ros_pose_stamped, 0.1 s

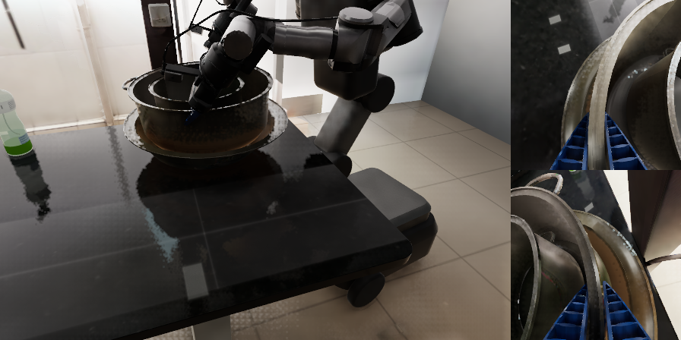R 413 -296 226, 64 0 -77, -38 -87 -32, 16. L 601 100 218, 44 -39 -81, -45 -88 18, 17. Camera 857 947 613, -41 -73 -54, -88 48 1
right_pose: {position: {x: 0.4127, y: -0.2957, z: 0.2265}, orientation: {x: -0.908, y: 0.243, z: -0.329, w: 0.088}}
right_gripper: {position: 0.0163}
left_pose: {position: {x: 0.6008, y: 0.1002, z: 0.2176}, orientation: {x: 0.931, y: -0.196, z: 0.266, w: 0.151}}
left_gripper: {position: 0.0171}

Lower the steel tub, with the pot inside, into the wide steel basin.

right_pose: {position: {x: 0.4089, y: -0.2987, z: 0.1998}, orientation: {x: -0.911, y: 0.245, z: -0.322, w: 0.083}}
right_gripper: {position: 0.0000}
left_pose: {position: {x: 0.6010, y: 0.0953, z: 0.1995}, orientation: {x: 0.929, y: -0.203, z: 0.271, w: 0.151}}
left_gripper: {position: 0.0000}
